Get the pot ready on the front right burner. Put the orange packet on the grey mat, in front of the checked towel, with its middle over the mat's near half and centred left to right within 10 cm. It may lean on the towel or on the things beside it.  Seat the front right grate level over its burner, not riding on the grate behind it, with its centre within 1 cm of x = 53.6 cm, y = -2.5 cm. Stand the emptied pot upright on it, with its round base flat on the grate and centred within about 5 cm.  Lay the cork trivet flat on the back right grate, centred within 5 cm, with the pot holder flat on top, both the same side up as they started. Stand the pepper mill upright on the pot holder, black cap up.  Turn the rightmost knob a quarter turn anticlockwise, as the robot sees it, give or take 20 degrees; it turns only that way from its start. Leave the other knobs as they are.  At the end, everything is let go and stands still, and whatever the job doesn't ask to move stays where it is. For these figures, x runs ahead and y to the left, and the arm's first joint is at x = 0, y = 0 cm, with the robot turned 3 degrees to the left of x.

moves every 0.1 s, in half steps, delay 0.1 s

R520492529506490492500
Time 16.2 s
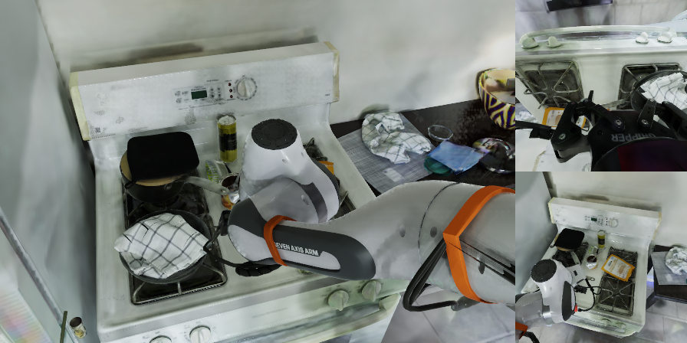C542 R501680401491597523403497476088e578584295

R542482558511478484500
R572470603521464474500
R591458636527454466500
R600452659530448463500
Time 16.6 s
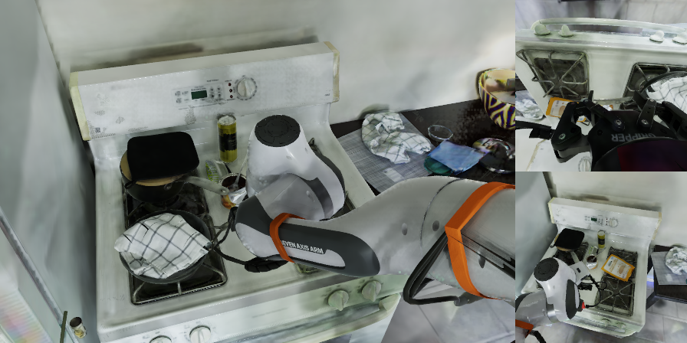C542 R508678408497596529406508466088e577584296

R600450665531444460500
R595464662532436456500
R591478655531430454500
R572518628526422451500
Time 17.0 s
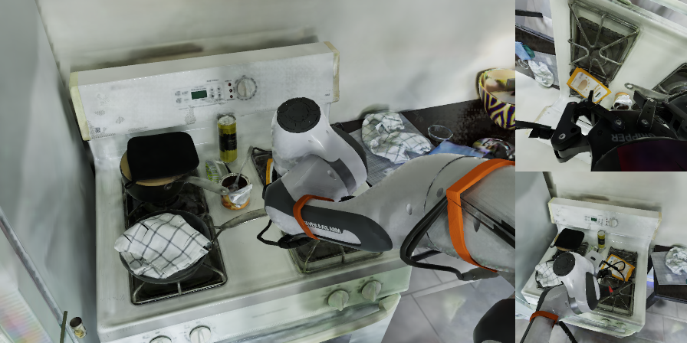C542 R525672431506589546424534445088e576584302

R556550606522418451500
R535584575517414450500
R524608553515414451500
R514602535512424458500
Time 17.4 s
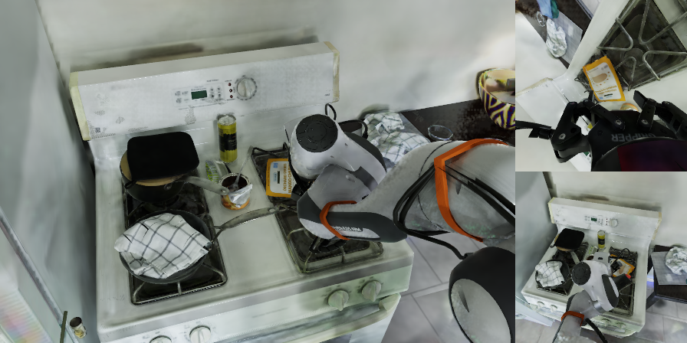C542 R535679447507580559463557427088e575583312

R509588527508436468500
R502550518505458482500
R496520514504478492500
R492496513503490497500
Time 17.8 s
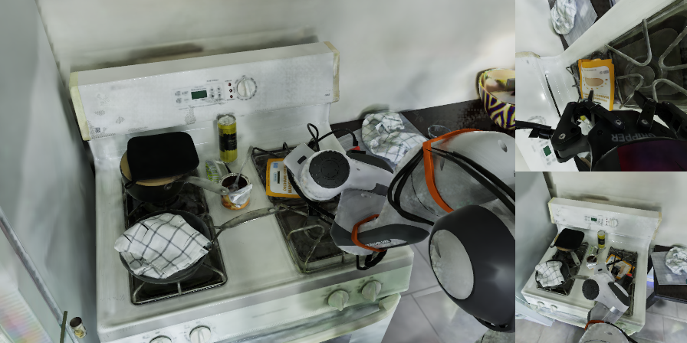C542 R538693449503578563496563422088e575584322

R490486514504494499500
R490486514
R491488511
R493490511
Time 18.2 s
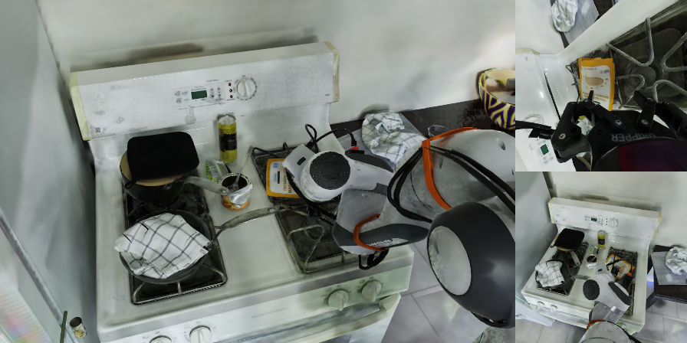C542 R537693450502577563498563423088e575585323

R496496508
R499500504
hold
hold
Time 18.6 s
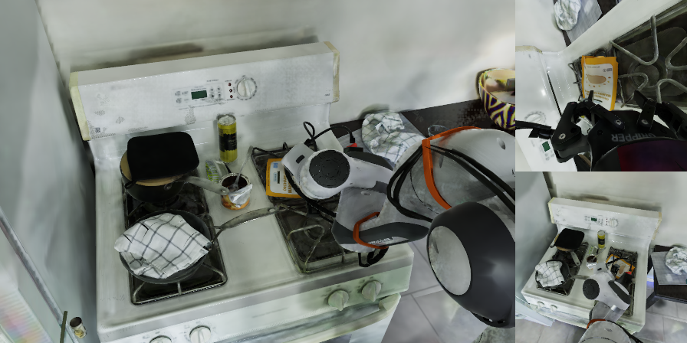C542 R536691451501577564499564423088e575585323

hold
hold
hold
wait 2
R499516515500500500471
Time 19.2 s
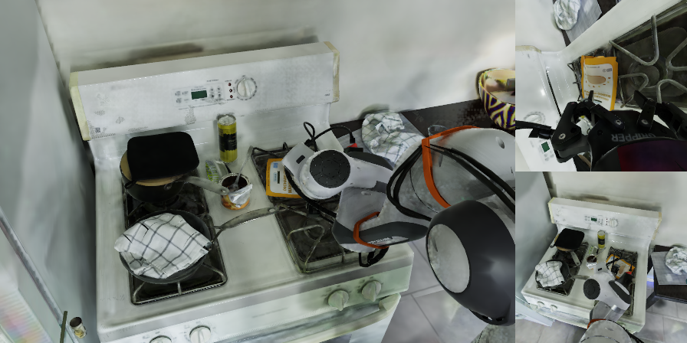C542 R537692451501577564499564423088e575585323

R497532530500500500471
R497548541501502502467
R495558548499504504477
R493558551499504504487
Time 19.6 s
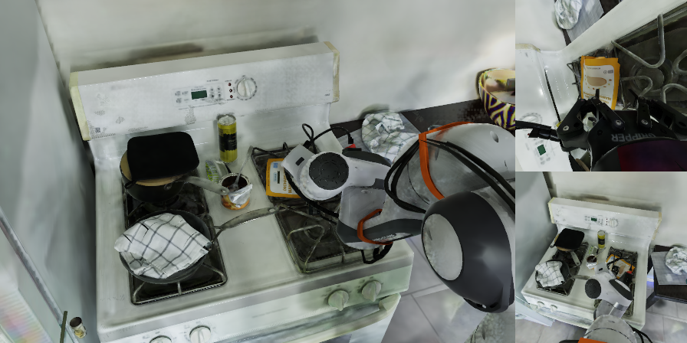C542 R537696454502577564502564423060e575586329

R492554551500504506500
R492536539500504506500
R494520525499504504500
R496506512501504504489
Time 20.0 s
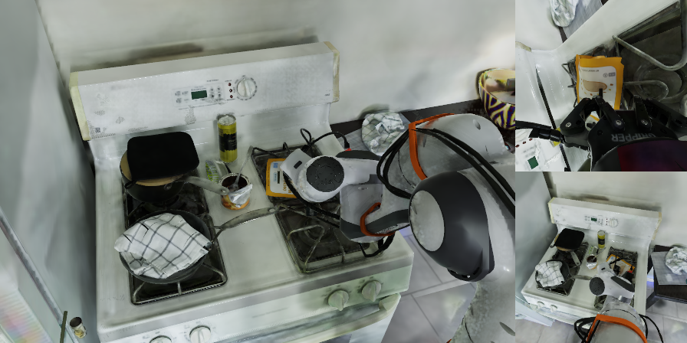C542 R537703460501577564501564423052e575589338

R497498503501504504489
R497494497501504504481
R498494492501504504490
R498494488501504504484
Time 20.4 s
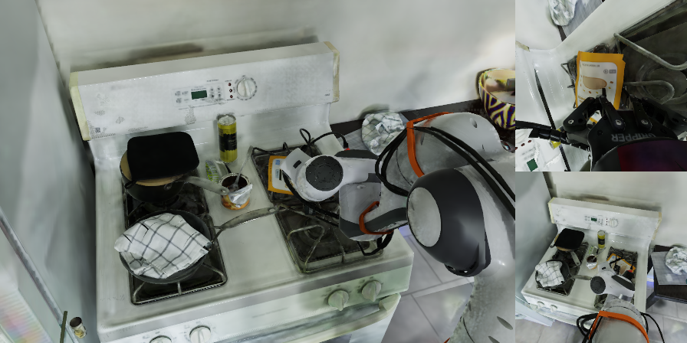C542 R536704461501577564501564423035e575590340

R501496483501504502493
R500496481501504502487
R501494479501504502493
R501494479501504502479
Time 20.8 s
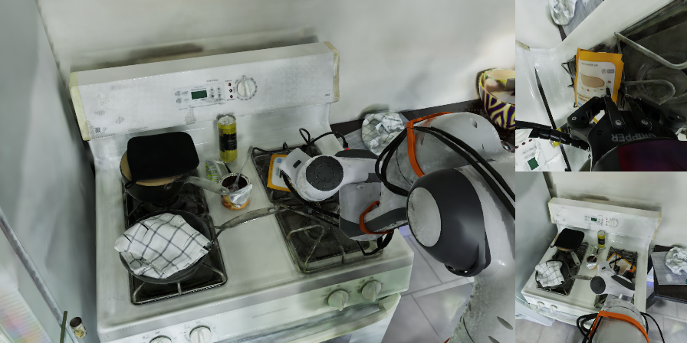C542 R536704461500577564501564423020e575590340

R501494479501504502481
R502494480501504502481
R502494480501504502482
R502494480
R502494480
